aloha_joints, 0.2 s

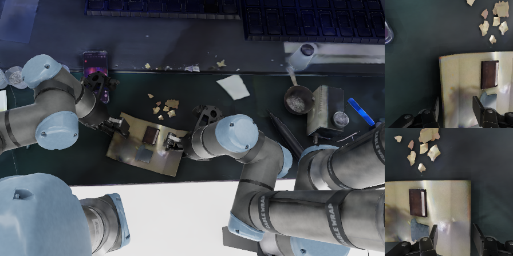R joints -20 -93 -156 3 91 88, 246 -8 36, 13 39 -91, -28 -87 -41, 53. L joints -74 -85 -145 -54 71 36, 300 160 34, -13 -38 -92, -28 -87 40, 52. Camera 19 16 872, 33 -8 -94, -3 -100 8
[-1.294, -1.479, -2.536, -0.942, 1.237, 0.630, 0.60, -0.347, -1.619, -2.723, 0.051, 1.584, 1.539, 0.60]

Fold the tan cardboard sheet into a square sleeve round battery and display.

[-1.263, -1.498, -2.531, -0.986, 1.178, 0.675, 0.59, -0.352, -1.696, -2.751, 0.230, 1.589, 1.536, 0.60]
